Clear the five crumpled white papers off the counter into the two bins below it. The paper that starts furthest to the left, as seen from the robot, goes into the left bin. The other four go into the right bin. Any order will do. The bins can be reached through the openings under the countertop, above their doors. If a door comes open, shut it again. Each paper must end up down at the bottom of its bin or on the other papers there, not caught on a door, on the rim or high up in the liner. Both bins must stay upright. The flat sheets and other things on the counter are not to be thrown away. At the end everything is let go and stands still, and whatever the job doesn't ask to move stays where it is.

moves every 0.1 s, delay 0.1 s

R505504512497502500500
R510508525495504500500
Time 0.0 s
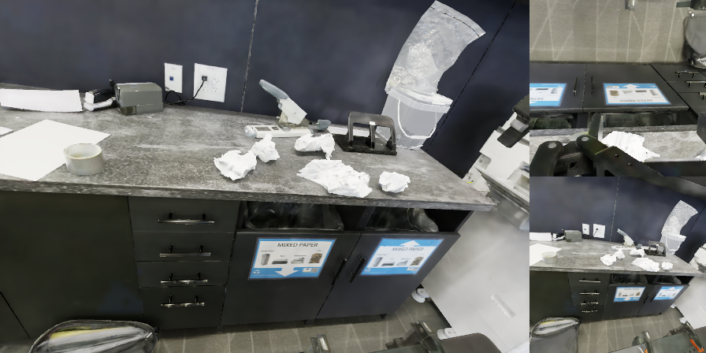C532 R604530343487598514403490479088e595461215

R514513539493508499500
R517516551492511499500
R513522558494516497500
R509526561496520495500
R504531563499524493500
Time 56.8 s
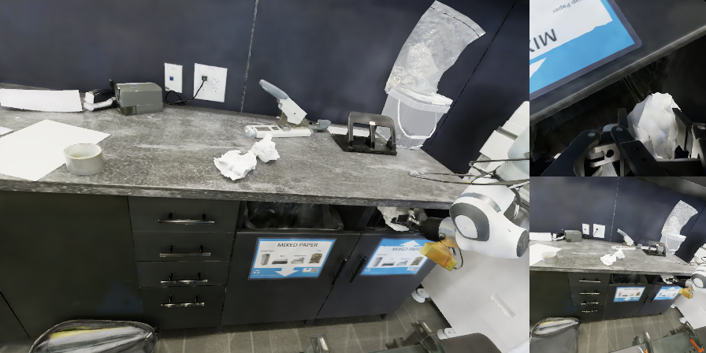C532 R646640426471559576410457499045e622504329

R510515536510504499490
R510515533509504499490
R510515530508504498490
R511514528508505498490
R511514526507505498490
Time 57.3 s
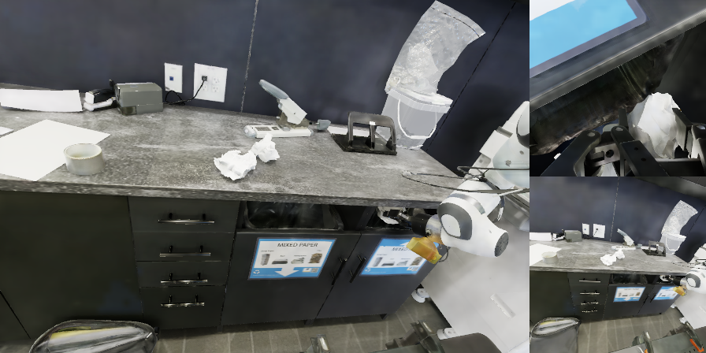C532 R643642438471550581411456495044e622513332

R510514525507505498490
R510514524507504498490
R509514523506504498490
R511513518505504498540
R512512513504504498540
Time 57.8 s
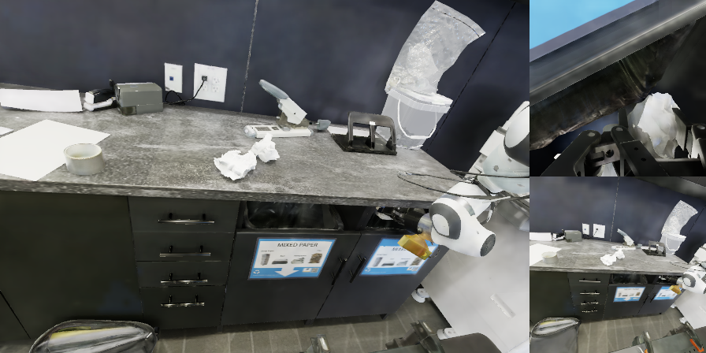C532 R642643445471546584411455493044e622519333

R513511509503504498540
R514510506502504498535
R514509505502504498525
R513509505502504498516
R512509504502504498506
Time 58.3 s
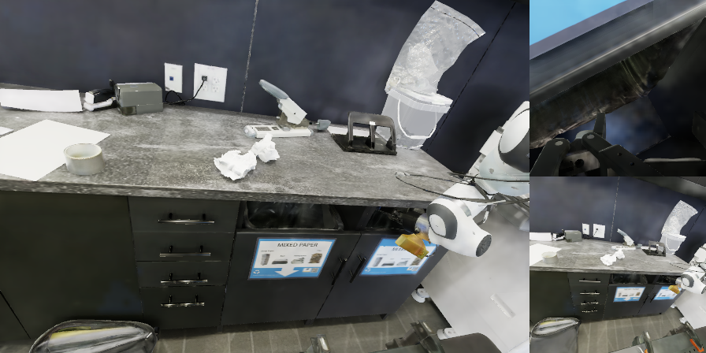C532 R642644447472544585411456493085e622522333

R510507502501503498500
R507505501
R504501500
R501498501
R499497500
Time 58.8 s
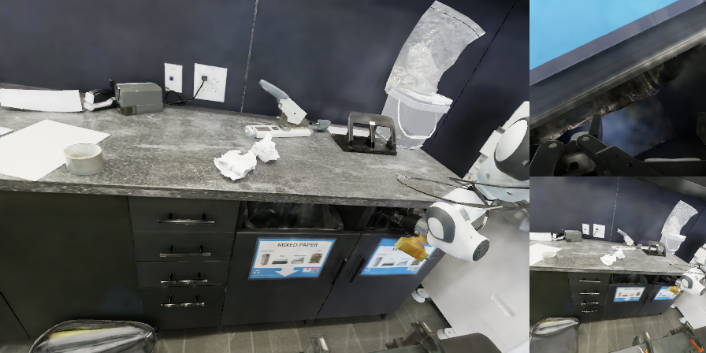C532 R645646448475543587410457495087e622525333

R498498500
R498498499
R499499498
R500498498
R500498498
R500498498
R499498498
R499498498
R499498498
R499499498
R499499498
R499500498
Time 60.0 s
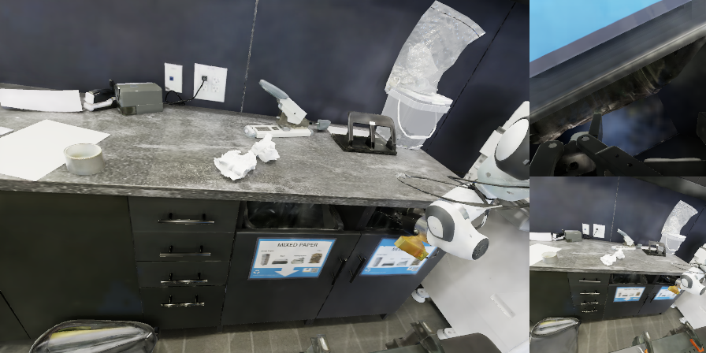C532 R645646448475543587410457496087e622525333

R499500498
hold
hold
hold
hold
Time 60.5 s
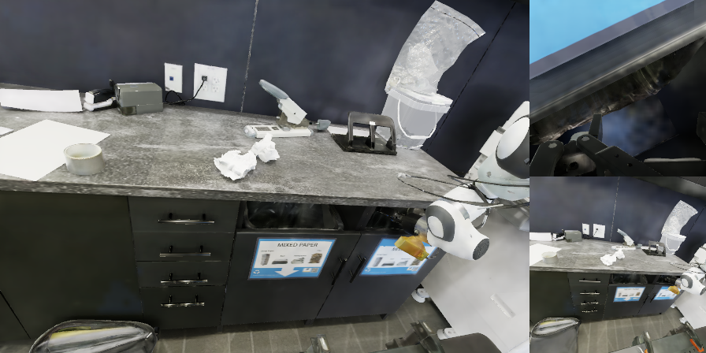C532 R645646448475544587410457496087e623524333

hold
R501497487501497496500
R503495474502494492500
R503490459501492490500
R503485450501490490500
R499478443498489491500
R494473439495488492500
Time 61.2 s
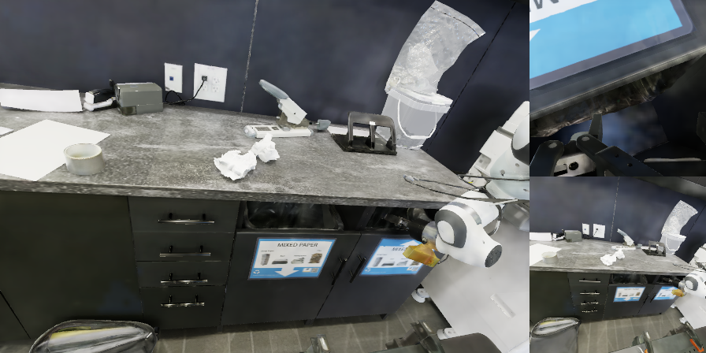C532 R647645437475546585406467490087e624517331

R486463435491488495500
R479455434488488496500
R469442439485489498500
R463434443483490499500
R454427457483491499500
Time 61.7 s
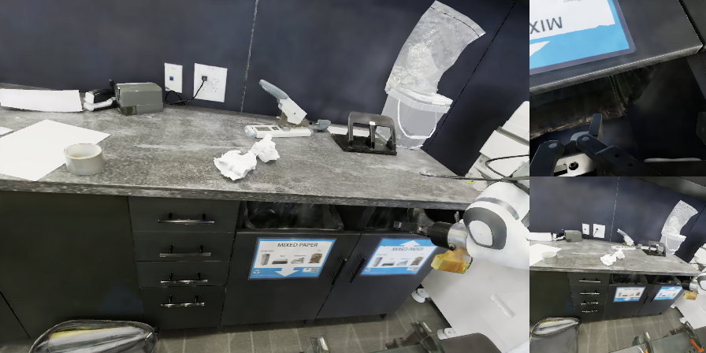C532 R643634416467557575406472480087e622496324

R448423469484492499500
R442425483485493499500
R439428492486494499500
R436436503488494499500
R434443512489494499500
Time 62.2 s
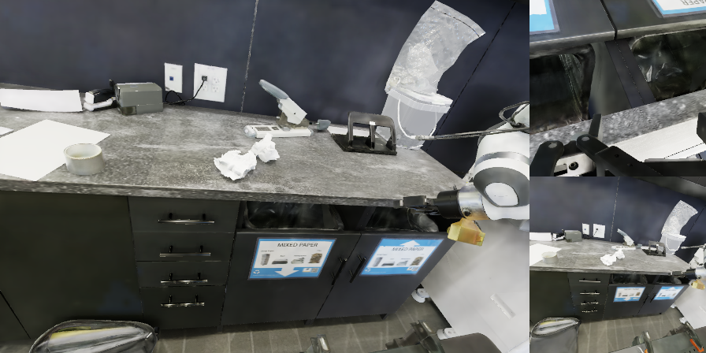C532 R623607409460569560408470474087e608471313

R431454520489493499500
R430463527490493498500
R429473533490494498500
R429479538491494498500
R429484544492494497500
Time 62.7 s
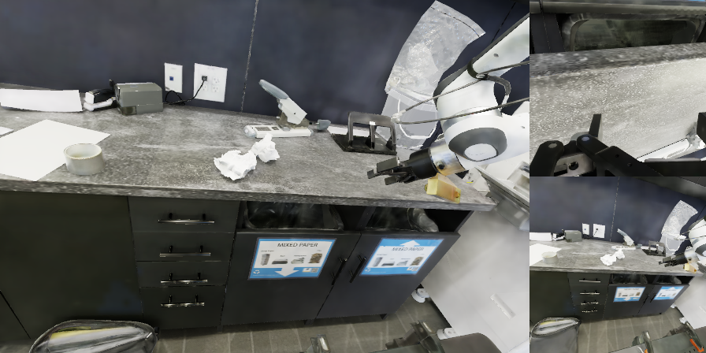C532 R595591415455576546411468467087e595462307

R430488547493494496500
R431491548493495496500
R431496548494496495500
R435499546494497495500
R439501544495497495500
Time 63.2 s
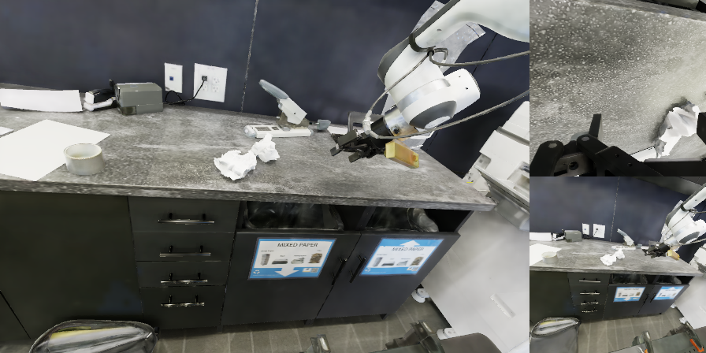C532 R567584426454582534414468460087e586463310

R445501540496498495500
R450501538497498495500
R455501535497499495500
R457501532497499495500
R460502529497499495500
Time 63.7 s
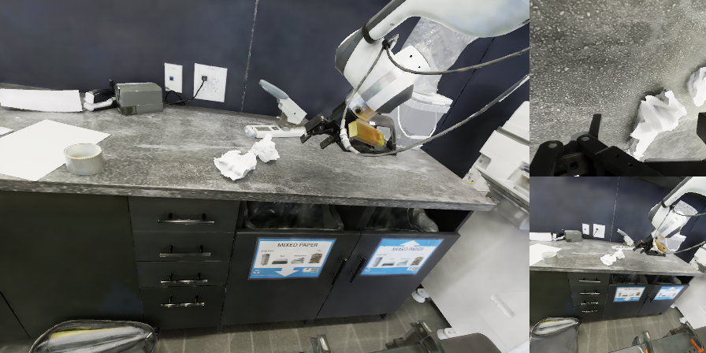C532 R546582434456585529415471456087e578468314

R462503527497499496500
R465503525497499496500
R468504524498499496500
R470504523498500496500
R471504522498500497500
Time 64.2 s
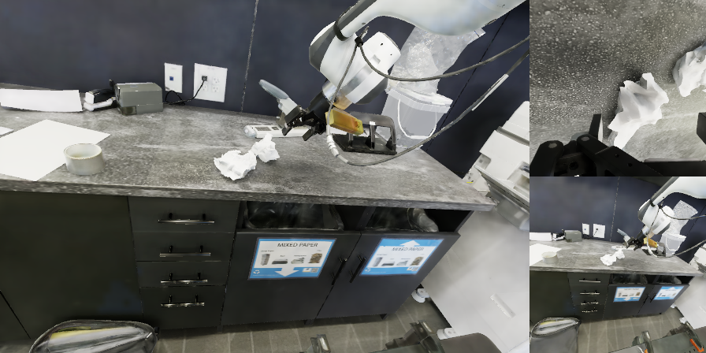C532 R534580439459587526415474454087e572471317

R479504519498500497500
R487505517
R494505515
R498506513
R498505512
